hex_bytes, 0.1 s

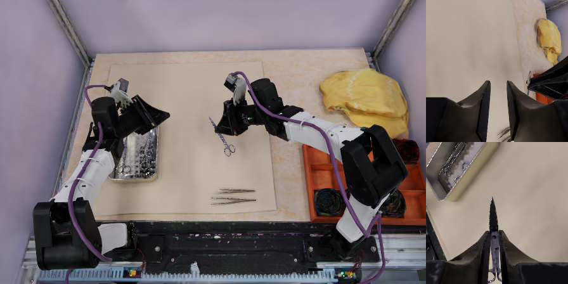R -7 818 496, -82 49 30, 54 48 69, 10. L -176 774 515, 54 35 76, 66 -74 -13, 18. Camera 960, -3 88 48, 100 3 0

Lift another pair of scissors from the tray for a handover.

7A57F88397DF6FF6EEFFF80970A7AF93678688BD01
